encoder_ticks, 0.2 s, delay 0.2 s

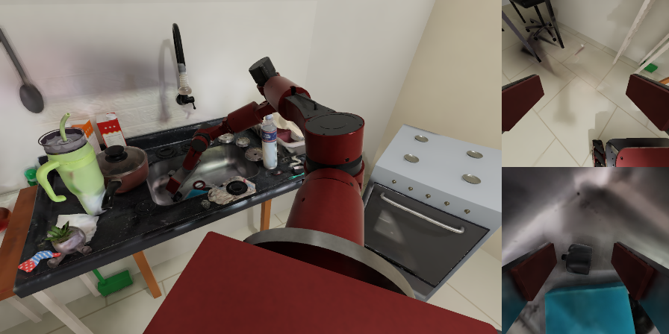R joints -12 32 -22 -68 91 29 11, 609 -647 -79, 50 3 -87, 5 -100 -1, 60. L joints -66 -89 107 -128 18 56 -16, 470 417 -130, 76 -1 -65, 0 -100 2, 92. Torso joints 569. Base. Head -69 37. Camera 52 -54 606, 28 -75 -60, -93 -36 1
1915,2409,1803,1274,3083,2379,2170,60,1297,1031,3260,595,2253,2689,1862,92,569,0,0,2048,1266,2472

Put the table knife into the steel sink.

2040,2334,1772,1184,3089,2548,2130,32,1297,1031,3260,595,2253,2689,1862,92,569,0,0,2048,1266,2472
